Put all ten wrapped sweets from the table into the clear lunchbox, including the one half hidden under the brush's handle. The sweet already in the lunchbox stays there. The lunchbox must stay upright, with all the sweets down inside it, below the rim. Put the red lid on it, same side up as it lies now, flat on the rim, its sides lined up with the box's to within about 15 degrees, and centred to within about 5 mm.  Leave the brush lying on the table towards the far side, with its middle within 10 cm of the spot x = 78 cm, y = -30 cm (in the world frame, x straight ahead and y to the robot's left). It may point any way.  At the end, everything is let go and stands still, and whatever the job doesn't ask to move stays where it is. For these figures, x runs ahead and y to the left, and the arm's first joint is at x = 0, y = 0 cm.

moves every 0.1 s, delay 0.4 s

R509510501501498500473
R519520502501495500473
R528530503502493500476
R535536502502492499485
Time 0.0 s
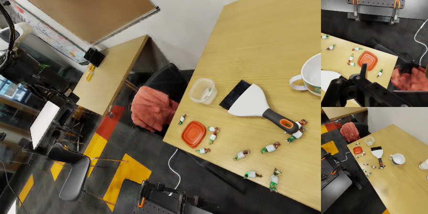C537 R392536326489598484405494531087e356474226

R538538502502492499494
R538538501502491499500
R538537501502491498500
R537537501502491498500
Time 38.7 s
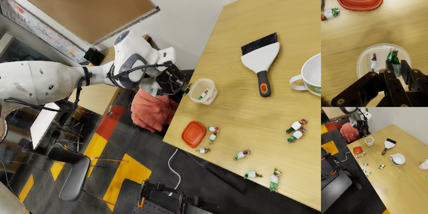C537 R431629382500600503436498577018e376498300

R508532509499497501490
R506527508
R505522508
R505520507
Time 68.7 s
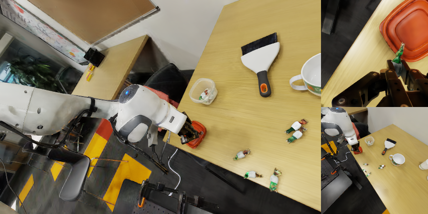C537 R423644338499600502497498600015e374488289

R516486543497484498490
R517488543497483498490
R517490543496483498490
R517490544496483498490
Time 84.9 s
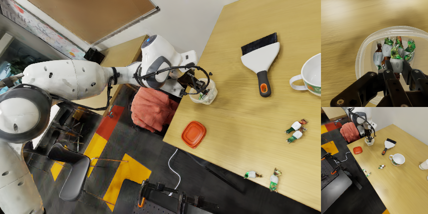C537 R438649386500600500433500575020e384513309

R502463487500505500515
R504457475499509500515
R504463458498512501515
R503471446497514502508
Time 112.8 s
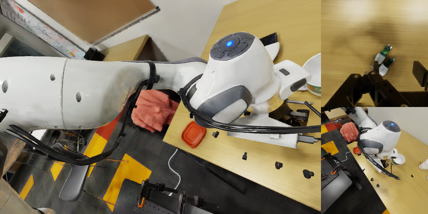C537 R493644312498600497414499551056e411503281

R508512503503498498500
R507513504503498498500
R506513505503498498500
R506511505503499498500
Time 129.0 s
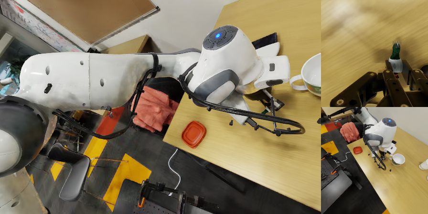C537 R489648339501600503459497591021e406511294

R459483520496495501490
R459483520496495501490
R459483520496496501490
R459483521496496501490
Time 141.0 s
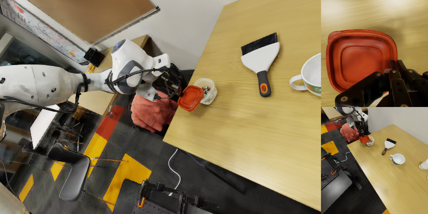C537 R420632386499600503429498571006e374498300

R512501512497498499494
R510500509497498499494
R507498505497498499494
R505499502496498500494
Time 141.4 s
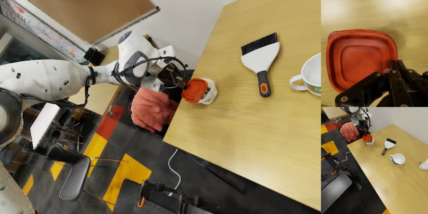C537 R424634393500600502428498569006e376503304

R504501500496499500494
R504503499497499500494
R505505499497499499494
R504502498497499499494
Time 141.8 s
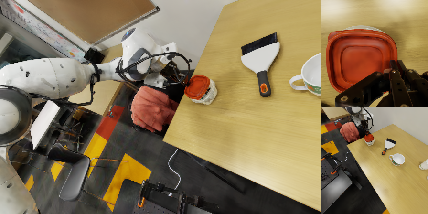C537 R426635396500600503427498568006e378507306

R503500498497499499494
R502497498
R502495498
R502495497
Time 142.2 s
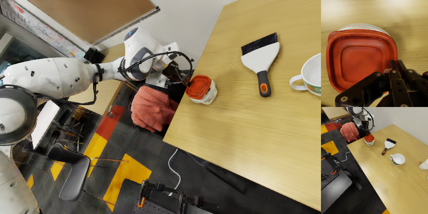C537 R427637396499600502427498568006e378508307

R502495496
R502495496
R502496496
R501497497
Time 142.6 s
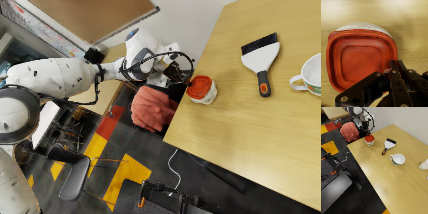C537 R427638397499600502426498568006e378509308

R500498498
R499498498
R499498499
R499498499
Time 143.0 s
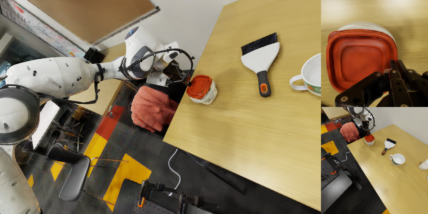C537 R428637396500600500425500566006e379509308

R499498499
R499498499
R499498499
R499499499
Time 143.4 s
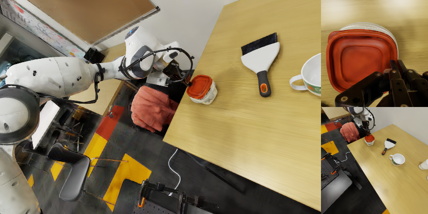C537 R428637396500600499426501567006e379509308

hold
hold
R499500498
R497503497500498500494
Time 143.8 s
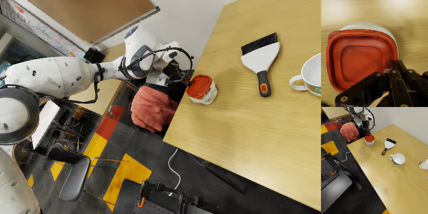C537 R428637396500600499426501567006e379509308

R496505496500497500494
R495505496500497500494
R496506498501496500494
R497506499501495500494
R499505500502496500494
R500504501502496500494
R501503502502497499494
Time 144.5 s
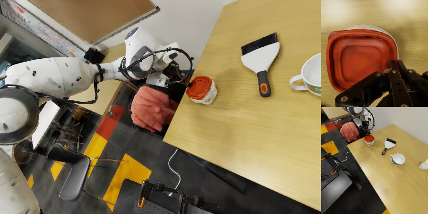C537 R427638395500600498425501567006e378509308

R501502503502497499494
R501502503502498499494
R501502503502498500494
R501502503
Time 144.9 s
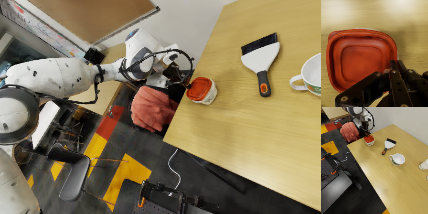C537 R426638394499600497424501565006e378509308

R501502502
R501501501
R500501501
hold
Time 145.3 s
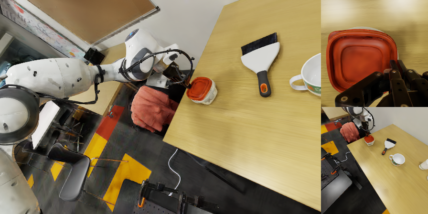C537 R426639395500600498424501564006e378509308

hold
hold
hold
hold
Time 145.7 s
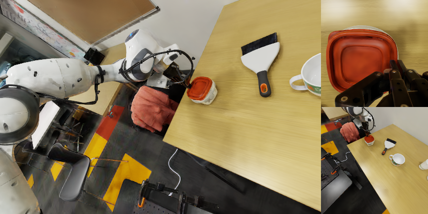C537 R426639395500600499423501564006e378509308

hold
hold
R500501501501500500514
R500501501501500500509
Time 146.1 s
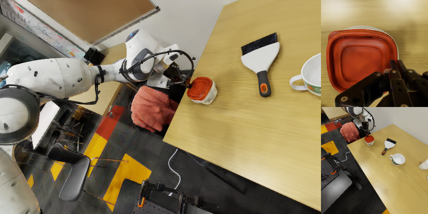C537 R427639395500600499423501564006e379509308

R500501501500500500509
hold
R500499499
R500497499
R500489499
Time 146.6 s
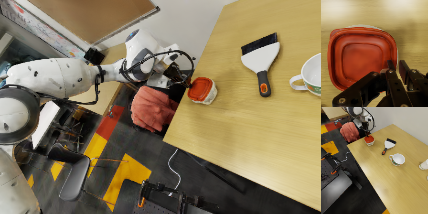C537 R427639395500600500423500564014e379509308

R500481499
R500466499500500500540
R499454498499500500540
R499446495498500500540
R499443492497500500540
R500458490497500499540
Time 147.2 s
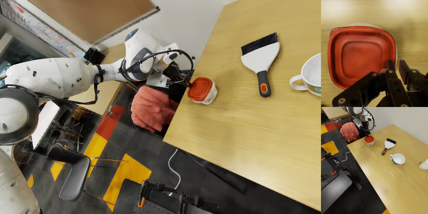C537 R427636396500600501423499564017e379507306

R500475489497500498540
R501490489496499497536
R501499488495499497527
R502500489495499497519
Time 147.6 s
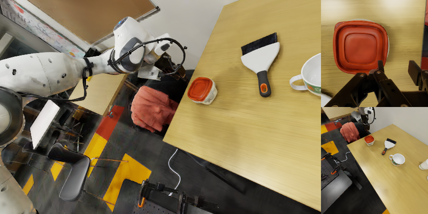C537 R426621398498600503423496564051e378502303

R502499490496500497510
R502498493497500498500
R501497496
R500497498
